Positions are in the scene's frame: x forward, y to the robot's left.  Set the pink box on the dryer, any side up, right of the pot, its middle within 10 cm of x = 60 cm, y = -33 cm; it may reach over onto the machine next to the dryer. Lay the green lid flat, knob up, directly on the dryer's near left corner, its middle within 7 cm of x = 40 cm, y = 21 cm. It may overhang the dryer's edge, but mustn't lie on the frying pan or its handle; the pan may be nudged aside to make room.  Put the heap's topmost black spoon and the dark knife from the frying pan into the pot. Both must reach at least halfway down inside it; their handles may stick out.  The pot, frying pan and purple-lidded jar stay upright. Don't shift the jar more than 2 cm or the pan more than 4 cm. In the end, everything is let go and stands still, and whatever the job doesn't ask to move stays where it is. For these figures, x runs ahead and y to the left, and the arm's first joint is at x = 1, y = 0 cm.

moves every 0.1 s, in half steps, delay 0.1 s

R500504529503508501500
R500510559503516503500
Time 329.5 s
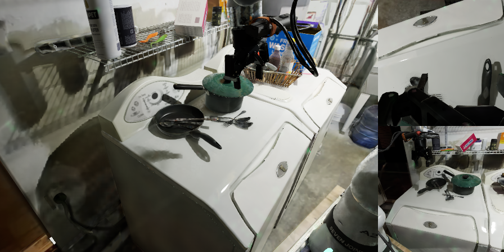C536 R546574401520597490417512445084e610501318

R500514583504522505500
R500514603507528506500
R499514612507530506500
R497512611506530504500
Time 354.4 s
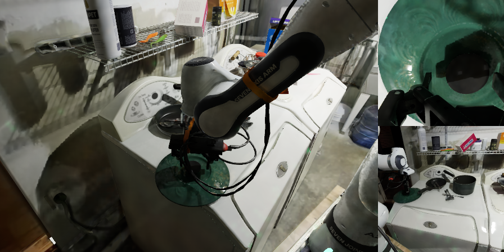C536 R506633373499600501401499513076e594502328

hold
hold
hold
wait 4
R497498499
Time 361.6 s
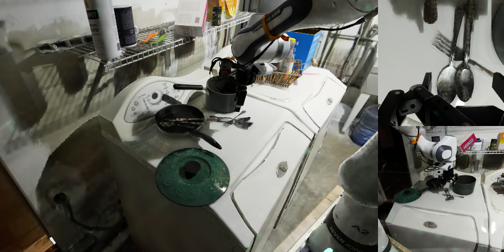C536 R550618444490600502518500598075e598503343

R547538518495506485474
R554546522494506481484
R536556517494506487486
R518560512496506491494
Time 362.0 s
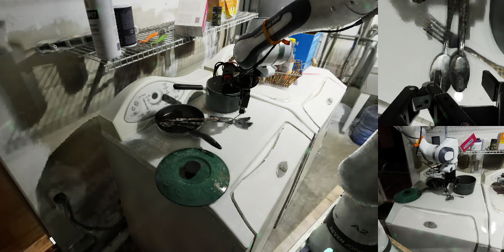C536 R557623446497600501518499598050e598504346

R506556508498504496500
R501550506
R502534504
R503528501
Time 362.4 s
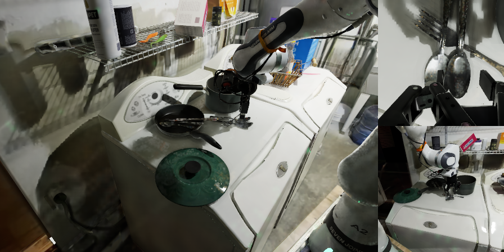C536 R558630448500600500519500598047e597505351

R502524499
R504524498
R504526498
R503528497
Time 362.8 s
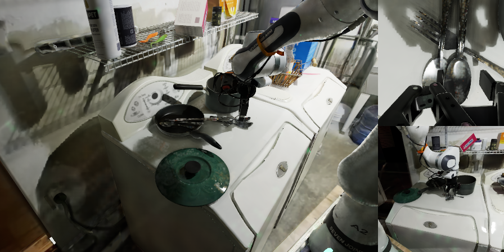C536 R558633448499600500519500598047e596506353

R505528496
R505524496
R505518496
R505512496
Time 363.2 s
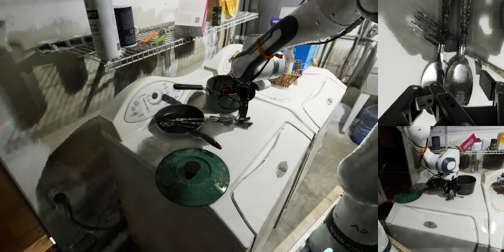C536 R558636448499600500519500598047e596507355

R505508496
R505506496
R505506496
R500504496
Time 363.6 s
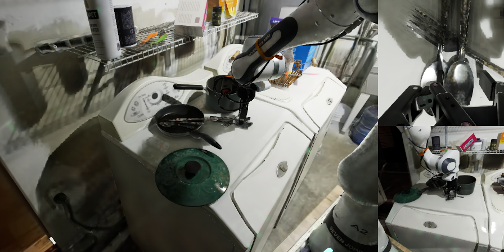C536 R559637448500600500520500598047e595507355

hold
hold
hold
hold
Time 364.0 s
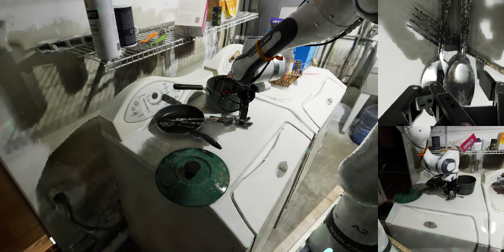C536 R559637448500600500520500598047e595507355

R499500498498500501460
R499500498498500501460
R499500498497500499460
R501502497497500499464
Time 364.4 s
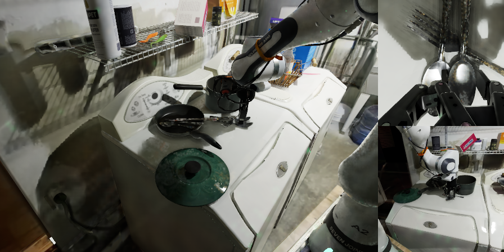C536 R558637448500600501520499598036e595507355

R502502499497500499464
R502502499497500499464
hold
hold
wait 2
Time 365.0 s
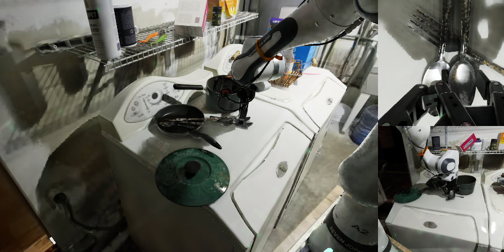C536 R559637448500600500520500598036e595507355

R500488500
R501472502
R499456503
R498442505
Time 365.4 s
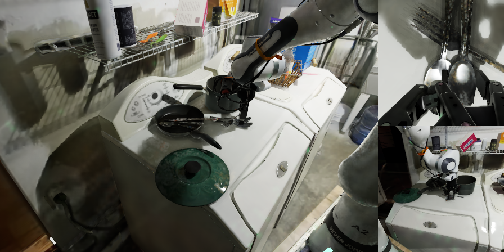C536 R559637447501600498520501598036e595507355

R498448505
R499456503
R500468500
R500476500
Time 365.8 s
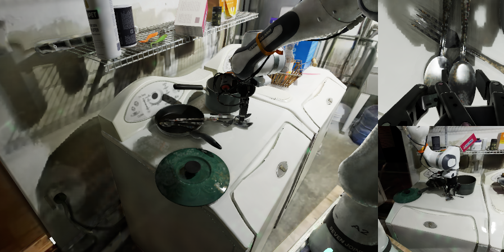C536 R559632447501600498520502598036e596506353

R500480500
R500480500
R500482500
R500486500
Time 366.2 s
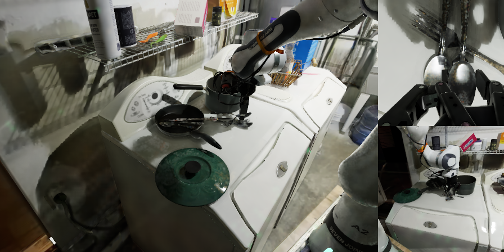C536 R559631448501600499520501598036e596506353

R501492497
R500498496
R502504495
R500506496
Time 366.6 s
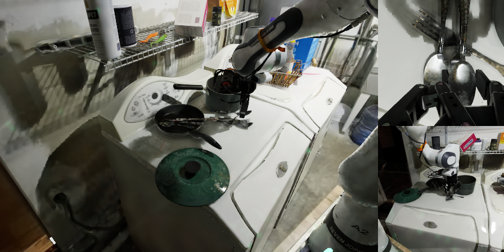C536 R559629448501600500520500598036e596505351

R499504498
hold
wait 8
R501454506502494495490
R500410509502488490490
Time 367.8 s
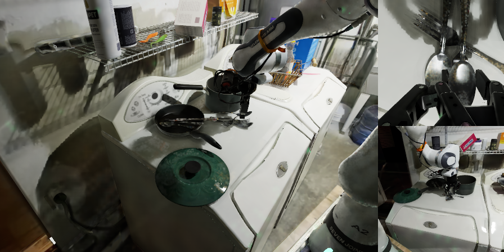C536 R559629447501600500520500598036e597505351

R500368511502482484490
R503344512500478480490
R505348535499474474490
R506360558500470470490
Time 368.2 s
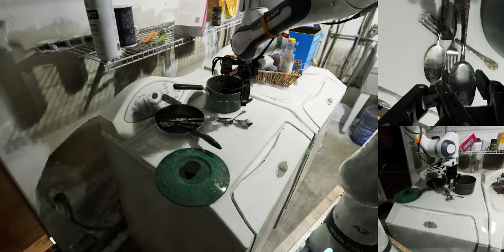C536 R558612449505600501512498599036e598504346

R503404582499470468490
R499442597498472470490
R495472607496474471490
R497496587495484478490
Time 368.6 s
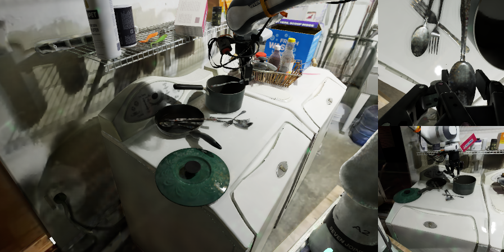C536 R558594458517598506497495600036e597504347

R496500589497484477490
R496498596496482476490
R496490605497478473490
R495492583497484479490
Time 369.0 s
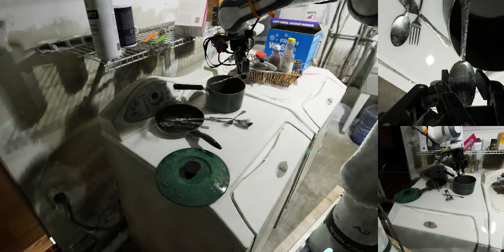C536 R558593469525597507487496599036e592509358

R493496588497484479490
R496498594498482477490
R497496606499480474490
R498500584497486479490
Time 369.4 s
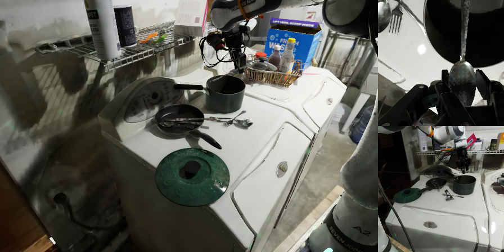C536 R557592481532594510478497597036e588514367

R498534564497490484490
R501564548498492486490
R504580538500494485490
R503592527500494489490
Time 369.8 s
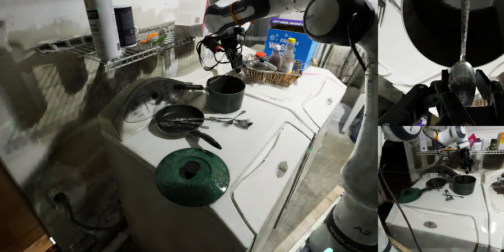C536 R556596488536593511472499596036e585520374

R504598518501496493490
R506600508
R508574503
R509568500503502501490
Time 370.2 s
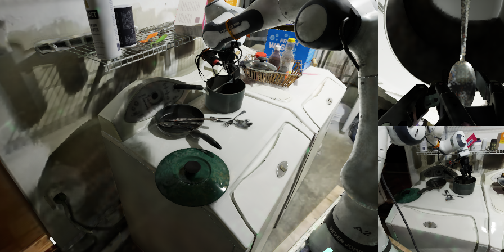C536 R555610490537592511469501595036e583524377

R506560499501502506490
R506560499500502509490
R508558499498504510490
R506554499498502510490
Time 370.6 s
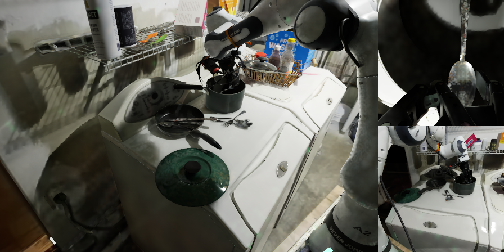C536 R555617489534593511469500595036e583524378

R504546498497502508490
R502540499498502505490
R502530499
R500528500498500505490
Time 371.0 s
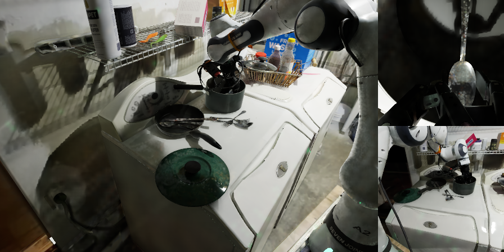C536 R556622489531595510470500595036e584525379

R500530500
R501532502498500505490
R501530502
R501528502
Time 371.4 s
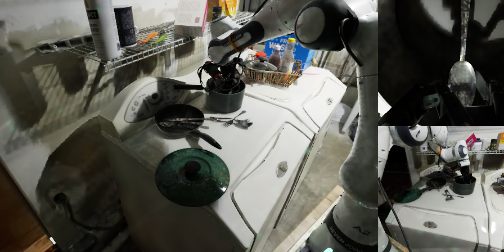C536 R556625489530595509471500596036e584525379

R501524502497498503514
R501520502497498503511
R501516502499498503511
R501516502498500501505
